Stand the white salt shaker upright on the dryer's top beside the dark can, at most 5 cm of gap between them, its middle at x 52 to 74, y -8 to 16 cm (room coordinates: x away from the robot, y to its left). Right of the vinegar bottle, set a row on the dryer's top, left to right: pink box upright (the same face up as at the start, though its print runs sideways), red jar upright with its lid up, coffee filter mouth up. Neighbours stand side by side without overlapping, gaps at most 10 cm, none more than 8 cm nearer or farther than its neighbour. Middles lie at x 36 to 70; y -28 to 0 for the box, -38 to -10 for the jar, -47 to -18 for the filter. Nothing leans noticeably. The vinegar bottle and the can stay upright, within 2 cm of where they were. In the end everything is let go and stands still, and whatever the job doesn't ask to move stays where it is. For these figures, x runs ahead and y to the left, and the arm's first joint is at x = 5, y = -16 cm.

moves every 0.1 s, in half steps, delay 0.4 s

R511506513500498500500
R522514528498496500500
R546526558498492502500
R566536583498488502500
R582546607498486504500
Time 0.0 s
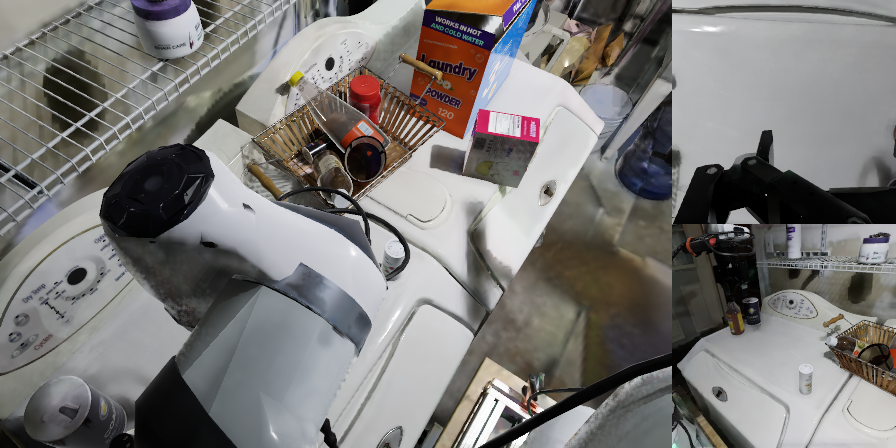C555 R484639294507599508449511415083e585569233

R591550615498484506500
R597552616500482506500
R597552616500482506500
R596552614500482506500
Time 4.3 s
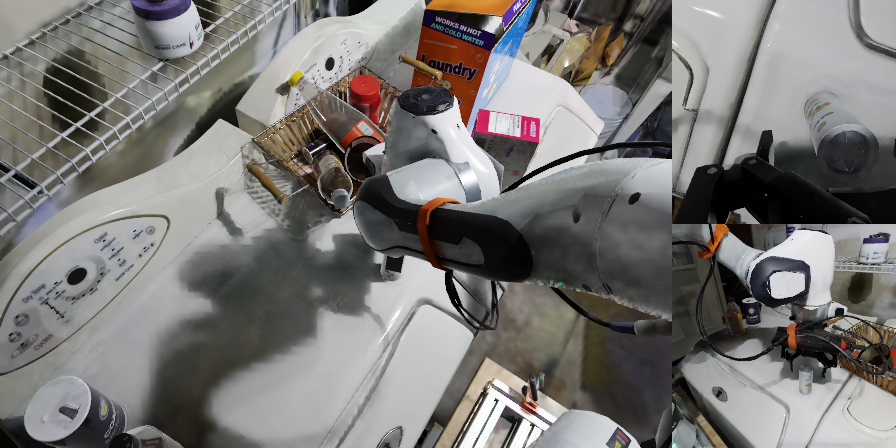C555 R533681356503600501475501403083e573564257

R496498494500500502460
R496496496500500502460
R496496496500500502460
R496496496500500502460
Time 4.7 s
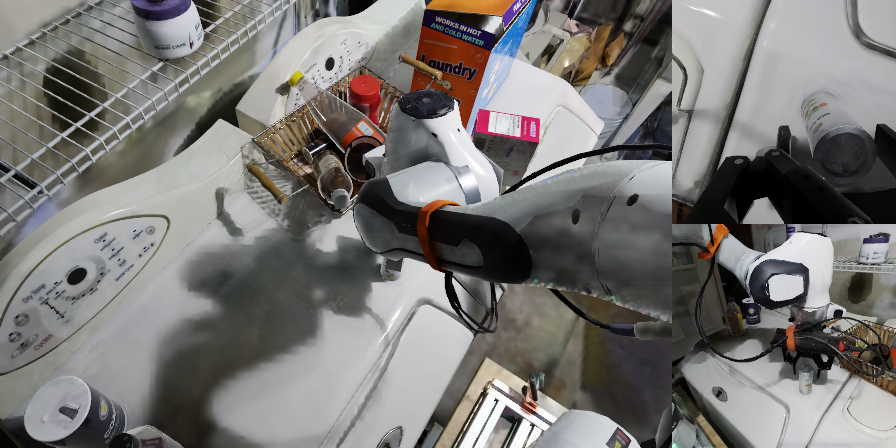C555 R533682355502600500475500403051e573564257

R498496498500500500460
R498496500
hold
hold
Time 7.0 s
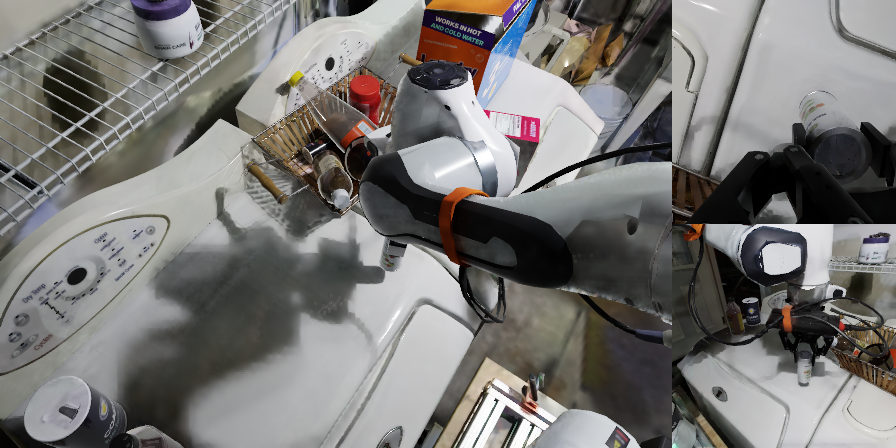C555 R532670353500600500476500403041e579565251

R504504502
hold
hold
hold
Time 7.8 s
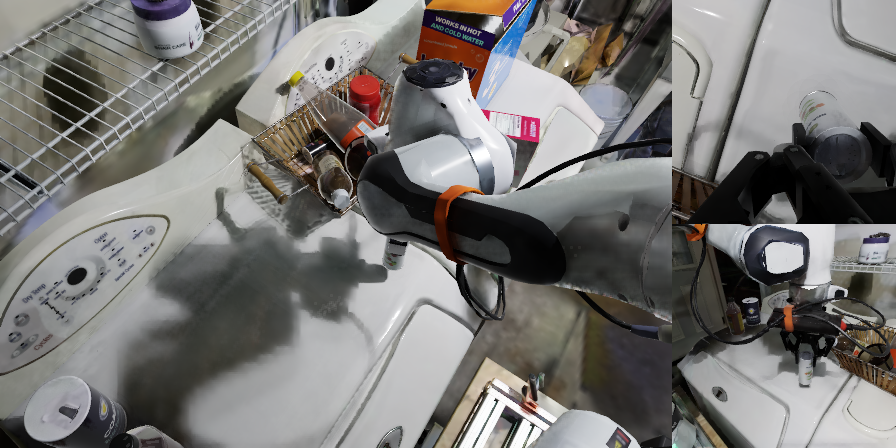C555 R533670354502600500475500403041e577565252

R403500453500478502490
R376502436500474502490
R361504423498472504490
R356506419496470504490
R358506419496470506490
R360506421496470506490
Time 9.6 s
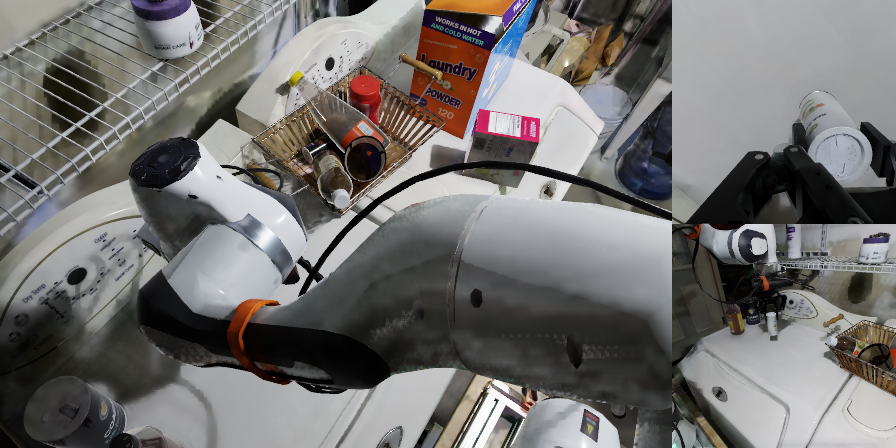C555 R464669319503600503529502404041e558564258

R355514435494464500490
R384540447494472500490
R411564461494480500490
R445568480494490500490
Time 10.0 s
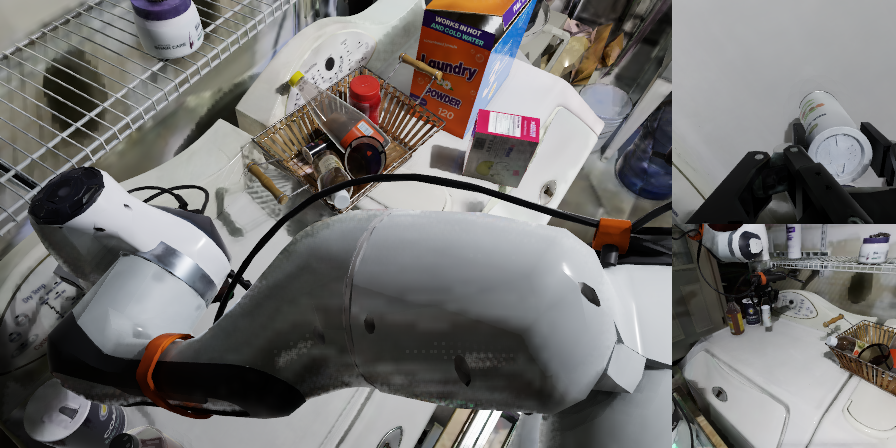C555 R441669309501600503546503411041e545566261

R466562493496494502490
R478546498496496504490
R484530497498498506490
R486514497498498506490
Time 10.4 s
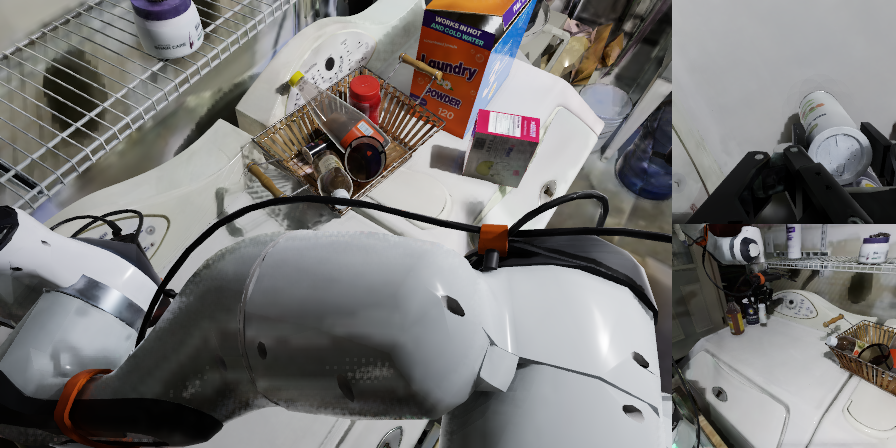C555 R428676302502600503556501417041e533570263

R488504495498498506490
R490500495498498506490
R490498495498498506490
R490498495498498506490
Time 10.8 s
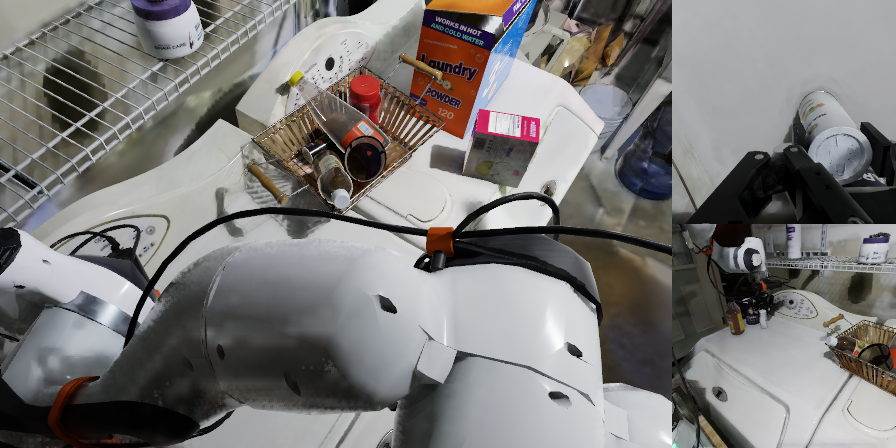C555 R426682302503600502556500417041e529572265

R490498495498498506490
R492500495
R496500496
hold
hold
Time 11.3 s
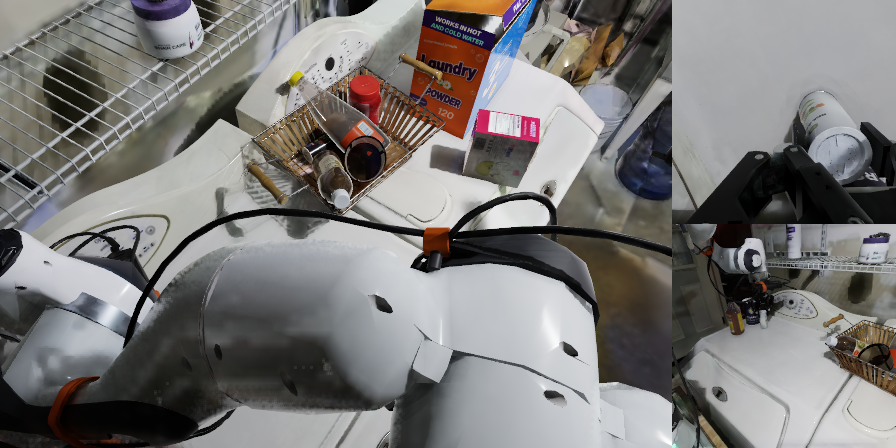C555 R426683302502600502557500418041e528572265

R504502500
R504502500
R504502500
R504502498
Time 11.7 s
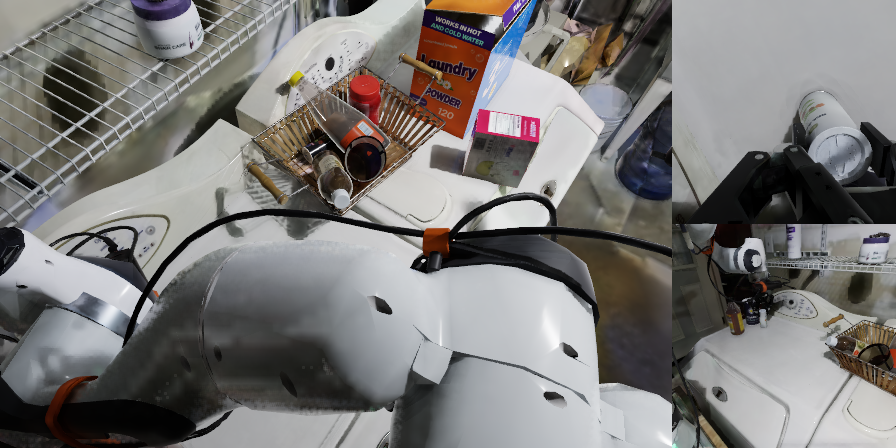C555 R425682302501600501557501418041e528572265

hold
hold
hold
hold
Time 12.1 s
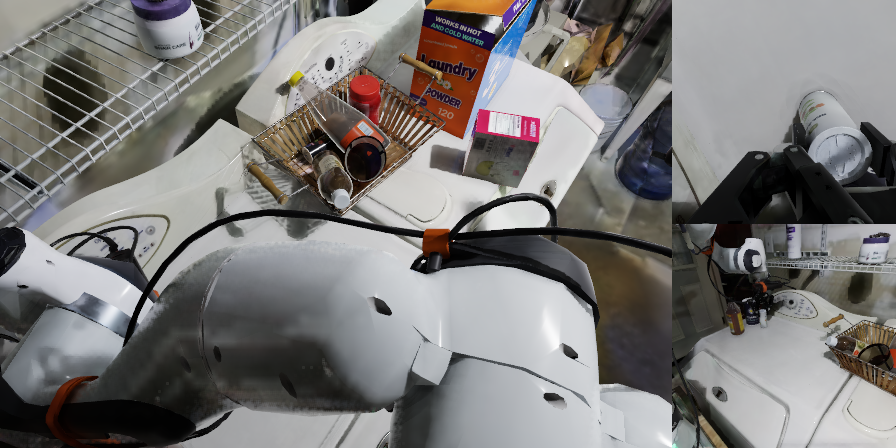C555 R425683302501600501557501418041e528572265

hold
R500496500500500500540
R500496500500500500540
R500496500500500500540
R500496500500500500535
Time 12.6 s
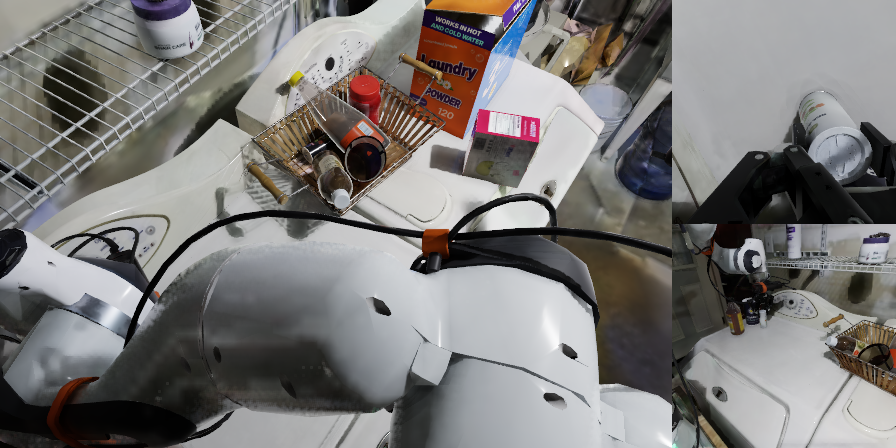C555 R425683302501600501557500418041e528572265

R500498500500500500526
R502500500500500500517
R502482500500500500508
R502462500
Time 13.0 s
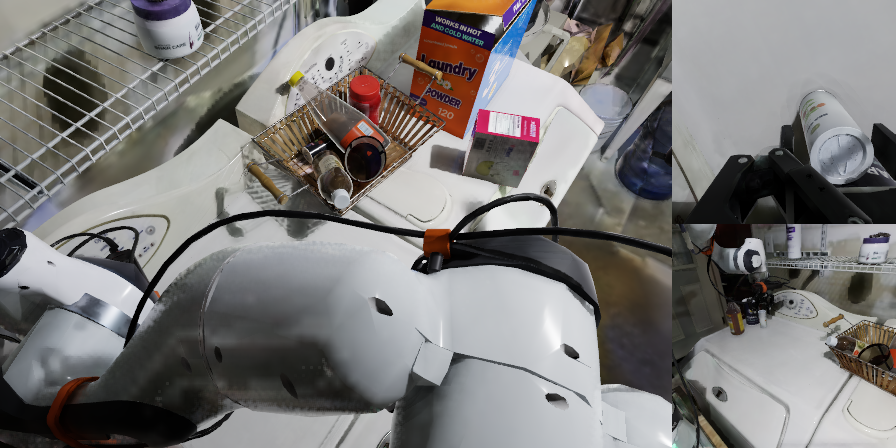C555 R425682302500600501557501418066e528572265

R515428509
R533402519498504498500
R571412544498510498500
R601434568498514500500
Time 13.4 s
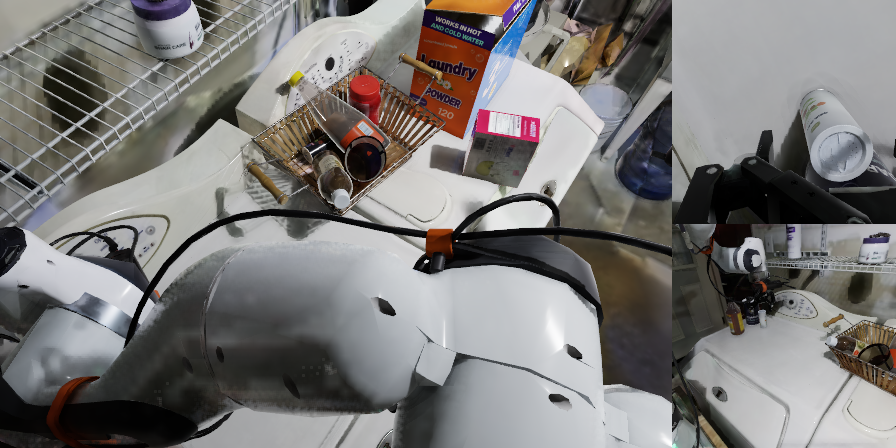C555 R425682302500600501557501418083e529572264

R628462582498516500500
R644484585496518500500
R648492582496518500500
R644492579498518502500
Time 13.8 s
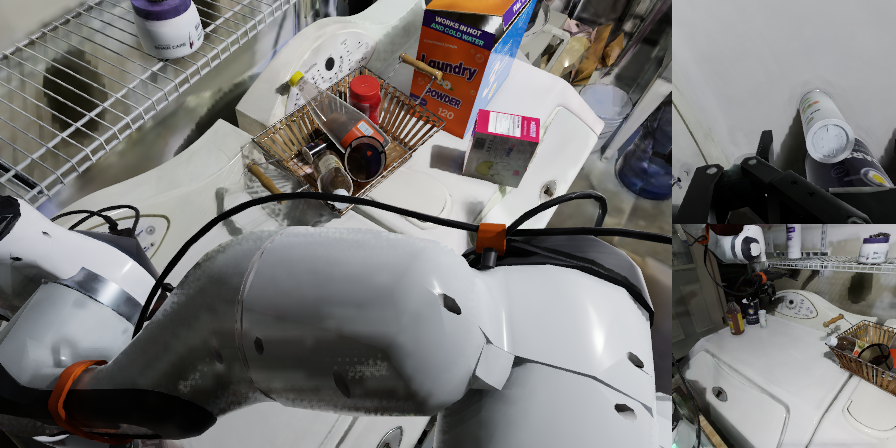C555 R430669307498600502554503416083e537568263

R641490577498518504500
R639488577500518506500
R636488581500518506500
R634488582502518506500
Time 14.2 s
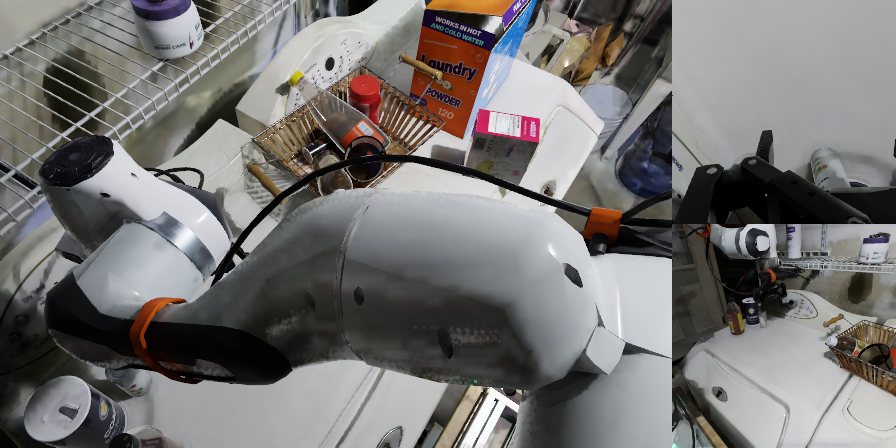C555 R447666319498600501547502412083e547566262

R634488584502518504500
R632488584502518504500
R632488586504518504500
R634488588504518502500
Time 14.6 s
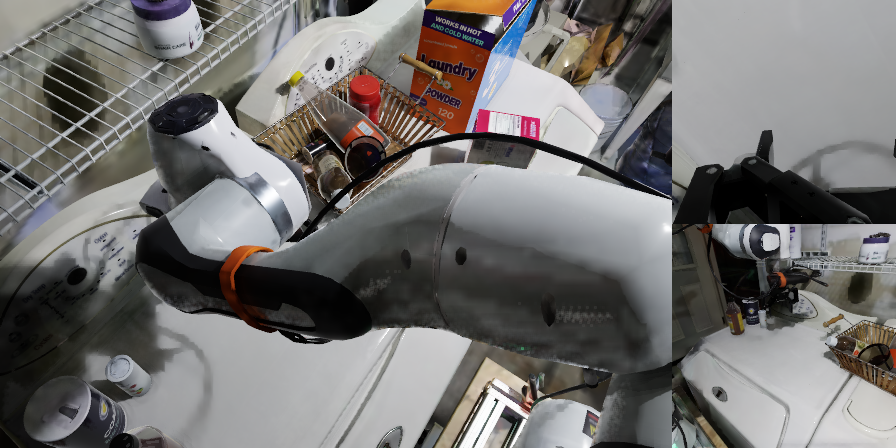C555 R470665334496600499536501407083e559564260

R636486591504516502500
R635486593504516500500
R635486593504516498500
R635486593502518498500
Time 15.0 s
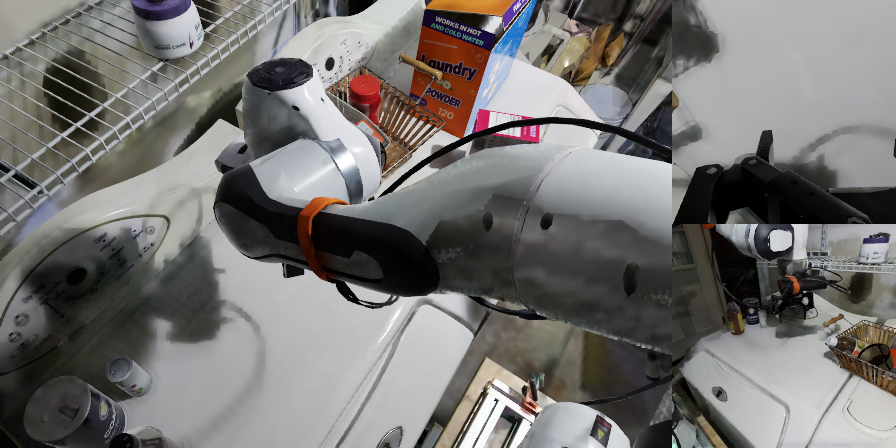C555 R487663344493600499528501404083e565564259

R635484597502518498500
R635480601502518498500
R635480603502516496500
R632482604500516496500
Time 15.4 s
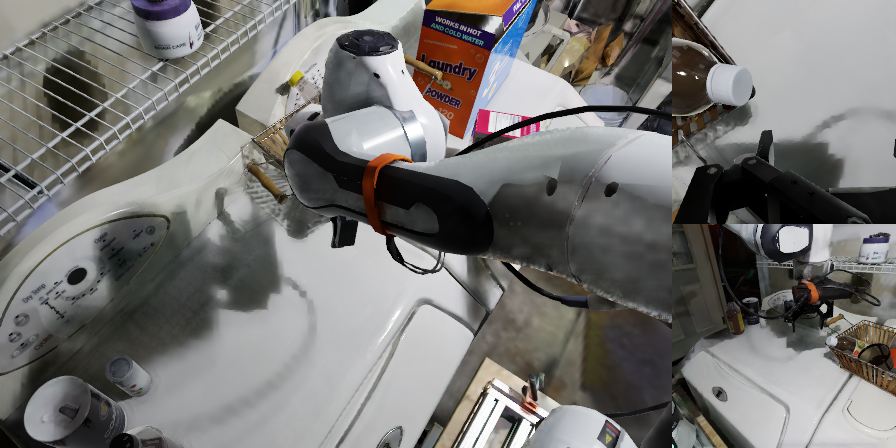C555 R509662359489599500517501401083e570564258

R630484604496518496500
R630486606494518496500
R630488606494518496500
R630488608494518496500
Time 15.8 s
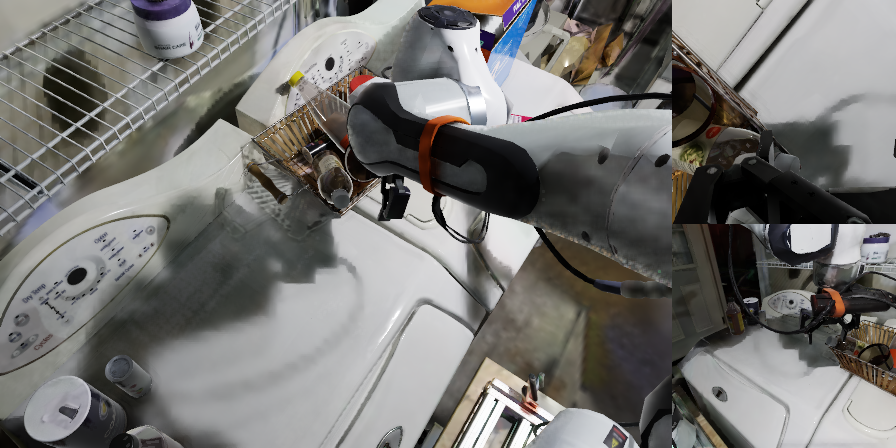C555 R526660370487599503509504400083e572564259

R630488608494518496500
R632488610494518496500
R632488610494516496500
R632490612492516495500
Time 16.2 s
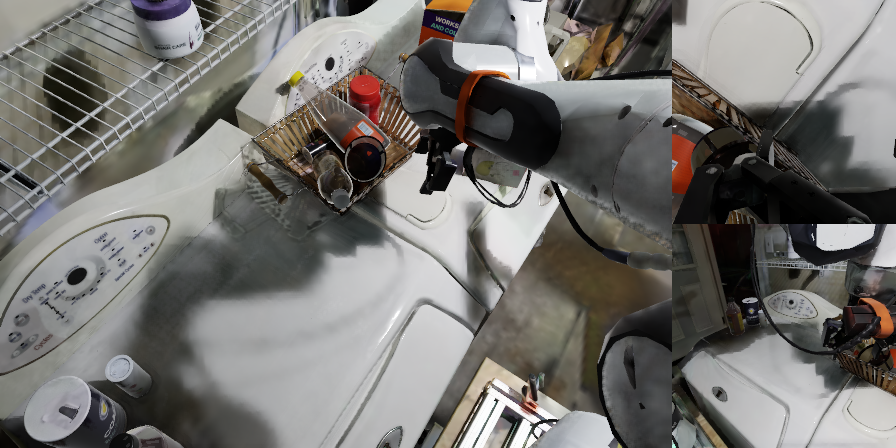C555 R545658382485599504499504400083e569565265

R632492612492516495500
R632494614492516495500
R618498605492514495500
R607502596490510495500
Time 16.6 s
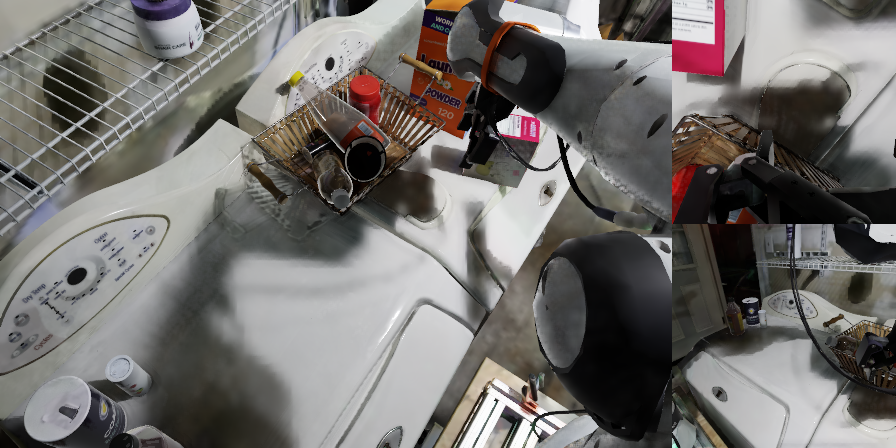C555 R565656395483598506488504401083e563567276

R577506574490506495500
R552508558490504495500
R525510540492500495500
R508508527492498495500
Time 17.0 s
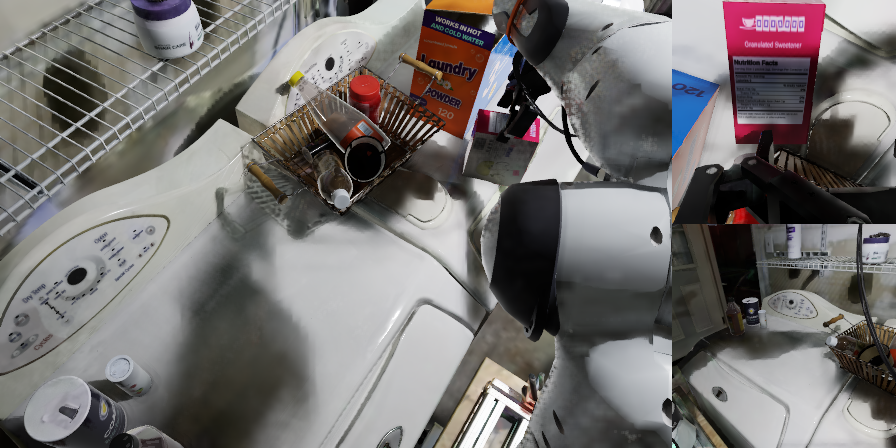C555 R585653410482598508477504403083e560574292

R501508518494498498500
R499506512494498500500
R499506508494498500500
R499508508494498500500
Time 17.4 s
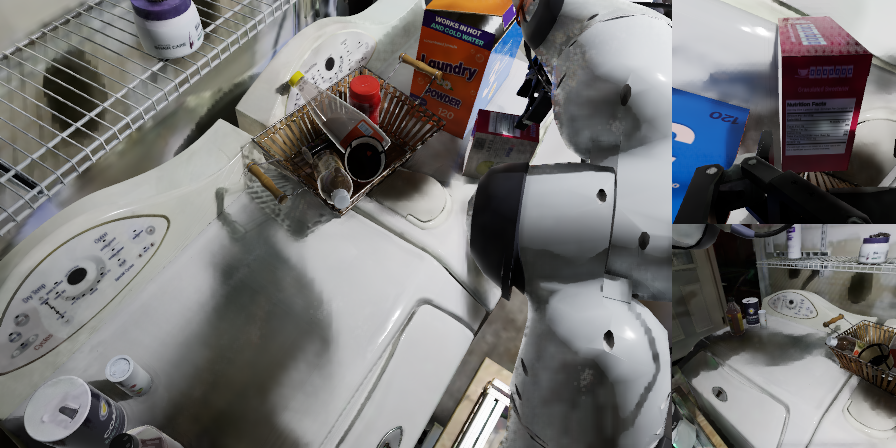C555 R592653415484598507475503403083e560579300

R501508508
R501506508
R502502506
hold
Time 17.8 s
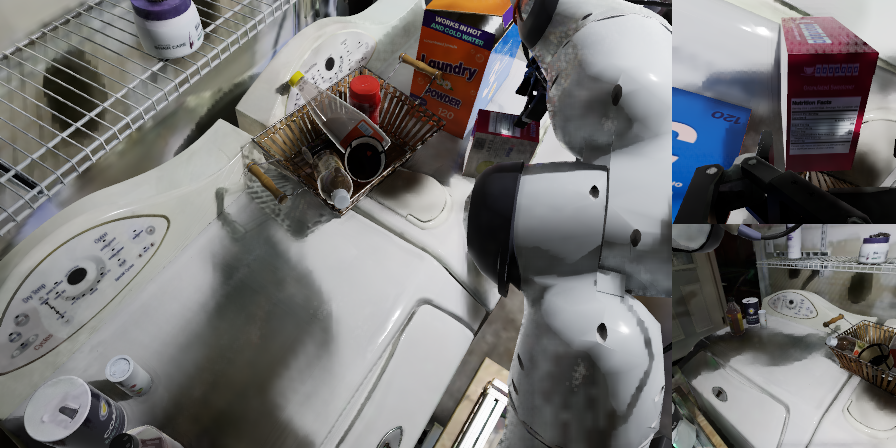C555 R592653416484599506476502403083e559580302

hold
R498496498
R498498496
R498498496
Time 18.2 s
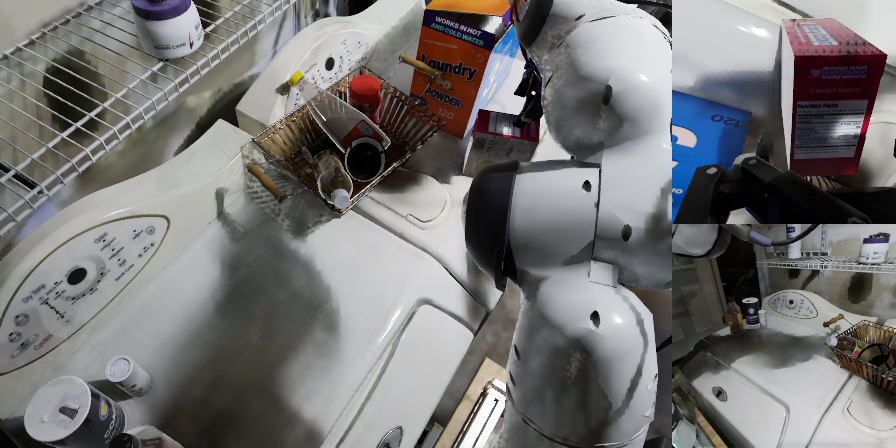C555 R592654417485599504477500403083e560582304

R498500496
R498500496
R498500496
R498500496
R497522492498504494500
R495546488495508486500
R493570489495508484500
R492586493497506484500
R494584496501504488500
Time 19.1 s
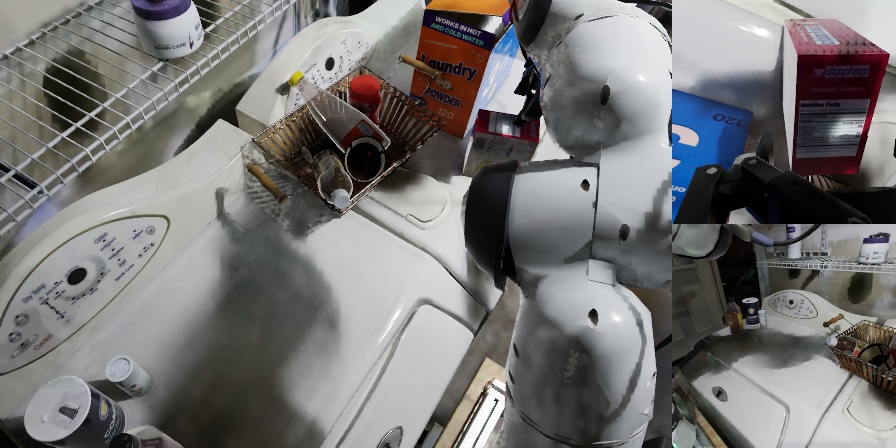C555 R592654418485599504477500403083e560582304

R500576498501502490500
R504556498503500490500
R506538500503500492500
R506522502503500492500
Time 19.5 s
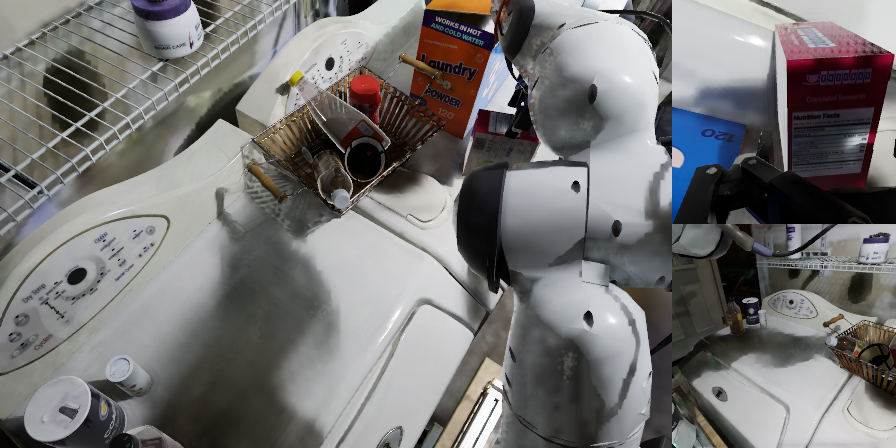C555 R590662416489599502473498404083e558582304

R506512502502498494500
R506510504503498492500
R506508504503498492500
R506508504503498492460
